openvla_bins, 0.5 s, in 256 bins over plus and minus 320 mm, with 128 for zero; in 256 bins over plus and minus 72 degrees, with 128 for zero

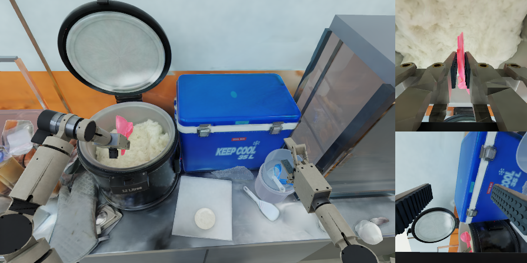R 256 54 652, -11 -58 81, 12 80 59, 75. L -285 59 861, -3 20 98, -100 -4 -2, 9. Camera 988, 4 -66 -75

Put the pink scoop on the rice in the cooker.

128 128 128 128 128 128 255 128 134 135 128 128 128 0
